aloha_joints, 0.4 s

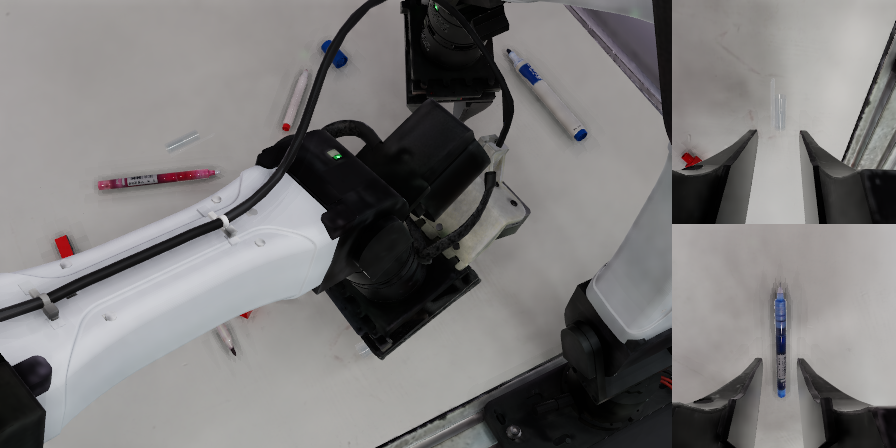R joints 0 91 56 -37 8 23, 306 -320 48, 31 -15 -94, -42 -91 0, 28. L joints -74 127 105 -48 3 8, 129 -155 54, 5 -34 -94, -99 -13 -1, 34. Camera -116 13 703, 46 -23 -86, -45 -89 0
[-1.291, 2.218, 1.827, -0.844, 0.044, 0.137, 0.40, -0.004, 1.586, 0.978, -0.646, 0.147, 0.402, 0.33]

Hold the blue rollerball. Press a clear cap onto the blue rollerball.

[-1.290, 2.223, 1.726, -0.739, 0.054, 0.154, 0.40, -0.010, 1.620, 0.919, -0.548, 0.147, 0.395, 0.34]
